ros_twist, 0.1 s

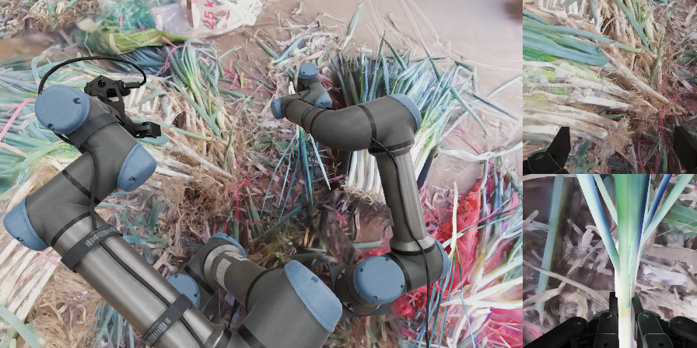R 770 -200 115, 2 0 -100, 2 100 0, 12. L 377 334 608, 47 1 -88, 1 -100 -1, 87. Camera -100 44 1232, 47 -3 -88, -9 -100 -1

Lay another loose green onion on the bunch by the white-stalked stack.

right_twist: {linear: {x: -0.001, y: -0.004, z: -0.012}, angular: {x: 0.00, y: 0.00, z: 0.00}}
right_gripper: {position: 0.000}
left_twist: {linear: {x: 0.000, y: 0.000, z: 0.000}, angular: {x: 0.00, y: 0.00, z: 0.00}}
left_gripper: {position: 0.087}
